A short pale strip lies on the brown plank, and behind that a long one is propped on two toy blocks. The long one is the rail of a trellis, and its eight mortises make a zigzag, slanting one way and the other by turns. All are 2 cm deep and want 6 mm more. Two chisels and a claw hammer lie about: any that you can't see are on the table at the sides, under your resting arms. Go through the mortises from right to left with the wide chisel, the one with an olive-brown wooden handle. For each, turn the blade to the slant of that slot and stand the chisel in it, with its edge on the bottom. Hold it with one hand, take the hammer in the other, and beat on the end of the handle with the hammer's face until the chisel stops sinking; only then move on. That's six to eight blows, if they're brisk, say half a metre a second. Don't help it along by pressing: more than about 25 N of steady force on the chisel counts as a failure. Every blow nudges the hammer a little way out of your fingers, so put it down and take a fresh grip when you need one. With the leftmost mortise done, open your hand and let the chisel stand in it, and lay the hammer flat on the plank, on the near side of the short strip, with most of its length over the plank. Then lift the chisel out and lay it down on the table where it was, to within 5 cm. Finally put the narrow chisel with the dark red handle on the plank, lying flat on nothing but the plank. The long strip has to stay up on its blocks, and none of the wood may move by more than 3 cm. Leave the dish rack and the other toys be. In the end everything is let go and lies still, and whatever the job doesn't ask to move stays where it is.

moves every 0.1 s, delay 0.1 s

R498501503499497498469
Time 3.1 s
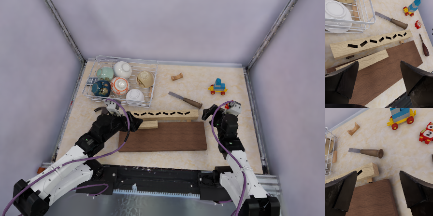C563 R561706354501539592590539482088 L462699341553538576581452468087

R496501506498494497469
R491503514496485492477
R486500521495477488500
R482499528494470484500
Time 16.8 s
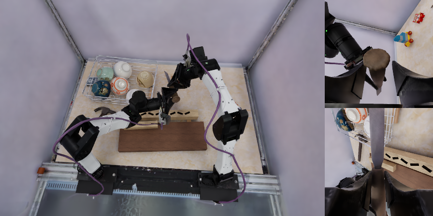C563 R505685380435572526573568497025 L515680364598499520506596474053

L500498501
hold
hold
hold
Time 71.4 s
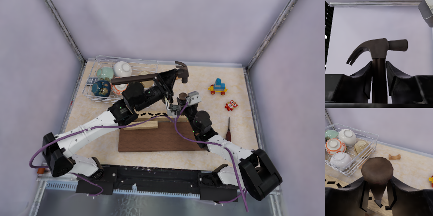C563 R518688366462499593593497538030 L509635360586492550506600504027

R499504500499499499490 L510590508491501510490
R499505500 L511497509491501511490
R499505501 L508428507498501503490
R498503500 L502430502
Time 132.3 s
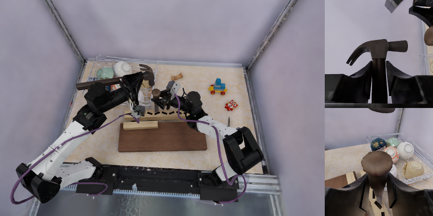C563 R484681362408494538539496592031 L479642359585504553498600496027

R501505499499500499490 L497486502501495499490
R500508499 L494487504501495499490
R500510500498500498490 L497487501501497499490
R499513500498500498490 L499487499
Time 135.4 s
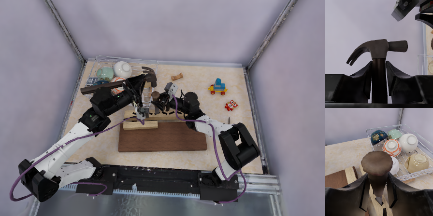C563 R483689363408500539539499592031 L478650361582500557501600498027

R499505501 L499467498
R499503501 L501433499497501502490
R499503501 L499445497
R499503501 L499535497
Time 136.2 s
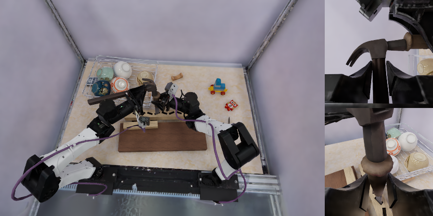C563 R483690364408500539539500592031 L478660361582502557500600497027

R499502500 L498446497
R500502500 L498537496
R500502500 L501628501491500506490
R499504500499500499490 L503581503489500507490
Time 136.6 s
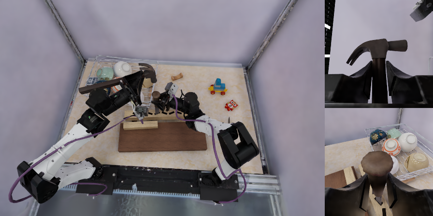C563 R483690364408500539539500592031 L477648360582492557506600506027

R499505501 L502493502490500507490
R499502500 L500432500
R499502499 L497445497
R499502499 L497536497
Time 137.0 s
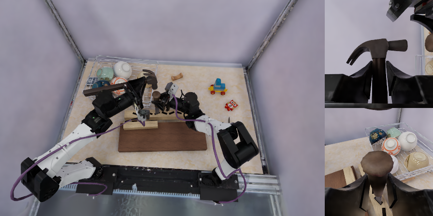C563 R484691364408500540540501592031 L478640361582493557505600504027

R499502499 L500627501492500506490
R499503500 L502581503490500507490
R499503500499499499490 L502493502490501507490
R498502499 L500433499498501502472
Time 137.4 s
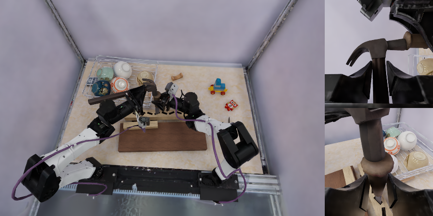C563 R484691365408500540540501592031 L478661362582502557500600497027

R498502498 L498446497499500501473
R498502498 L498536496499501501473
R499502498 L500625500492501506473
R499502499 L502580503489501507490
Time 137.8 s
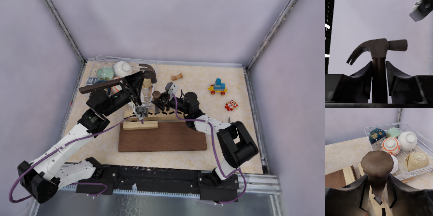C563 R483691365408500540540501592031 L477649360582491557506600506027

R499502499 L502492502490501507490
R500500500500500500490 L500500500500500500490
L500500500
L498524496
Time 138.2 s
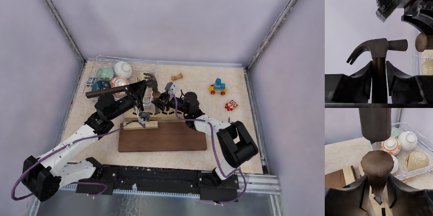C563 R483692365408501540540501592031 L478653361582492557506600505027

L501538501494500505490
L501521501496500503490
R500500500 L499489501494500504490
R500501499499500499490 L498465501491500507490
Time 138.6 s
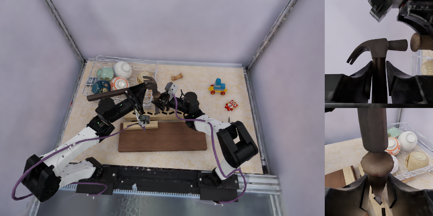C563 R483692365408501540540501592031 L478660361582498557503600500027

L498466501492500507490
L497472498496500504490
L498549498496500504490
L499623500492500506490
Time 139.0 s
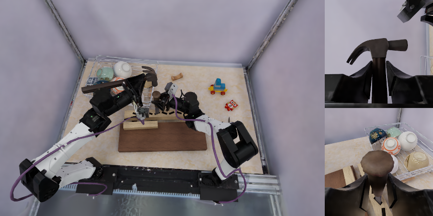C563 R483692365408501539539500592031 L478645362582497557503600500027

L499571500492500506490
L499484500493500506490
R500500498 L500449500493501505472
L498458498496501503473
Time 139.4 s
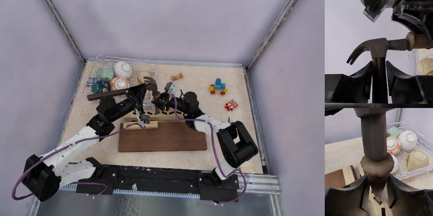C563 R483692365408501540540500592031 L478658362582503557499600496027

L497541497497500502474
L499625499491501506490
L500587501490500507490
L500508501491500507490
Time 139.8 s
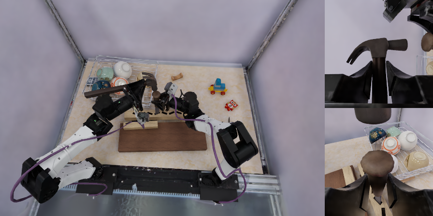C563 R484692365408502540540501592031 L478664361582499557501600500028

R500500498 L500458501493501505472
L498456499494500504473
R500499499 L497469496496500502473
R500498499501499501490 L497491496494500504490
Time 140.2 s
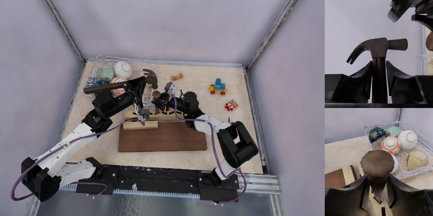C563 R483692365408502540540500592031 L478647362582499557501600500027

R500498499 L498501497492500505490
R500498499 L498499497494500504490
R500498499 L498494497496500502490
R500498499 L498492498
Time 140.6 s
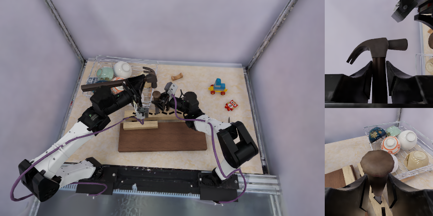C563 R483692365408502540540500592031 L478646362582505557498600495027

R500498499 L498495499
R500498499 L498498499
R500498499 L498500499
R500498499
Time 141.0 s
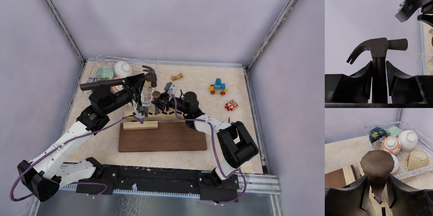C563 R483692365408502539539500592031 L478645362582505557498600495027

R500498500
R500498500
R500498500
R500498500 L499498499
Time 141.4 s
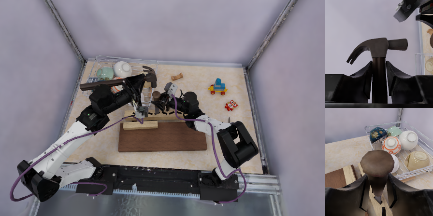C563 R483692364408502539539500592031 L478645362582506557497600493027

R500498501
R500498501
R500498501
R500498501
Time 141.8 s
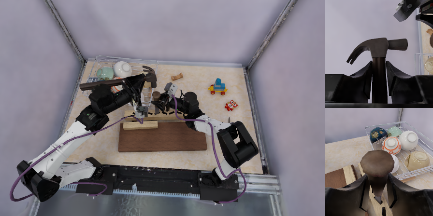C563 R483692364408502539539500592031 L478645361582507557497600493027

R500498501
R500498501
R500498501 L500499500
R500498501
L500500500
hold
hold
R500498501
R500498501
R500498501
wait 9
R500495501501501501490
R501491500503501502490
R501491500503500502490
R501491500503500502490
R501492500
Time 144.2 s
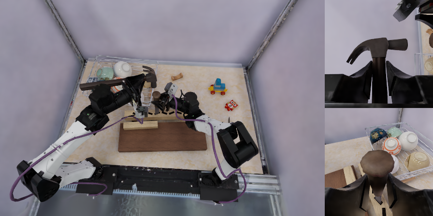C563 R483691364408501539539500592031 L478645361582507557497600493027

R501493500
R501494500
R501494500
R501494500
R501495500
R501495500
R501495500
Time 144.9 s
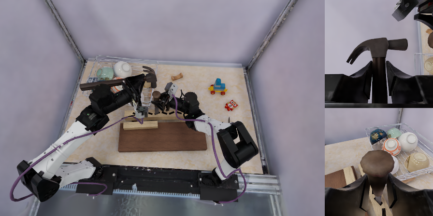C563 R483691364408500539539500592031 L478646361582507557497600493027

R500495500
R500495500 L500498500
R500496500
R500497500
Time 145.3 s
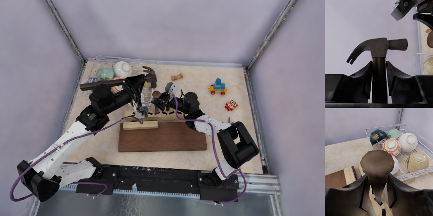C563 R483690364408499539539500592031 L478646361582507557496600493027

R500498500 L500498500
L500498500
L500498500
L500497500
R500497500 L498493499
R501494499 L496488499502501499490
R502488498503500501490 L494484498503501499490
R503484497504500502490 L493480498504502499490
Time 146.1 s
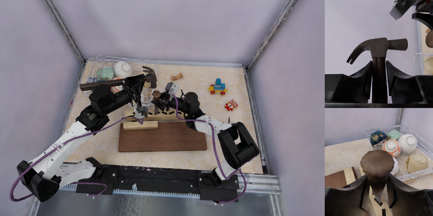C563 R483688364408498539539499592031 L477646361582507557497600493027

R503481496504500502490 L492476497504502498490
R503482495504500502490 L493474496505502498490
R503483495504500502490 L496475496504502498490
R504486495503500501490 L498478496504502499490
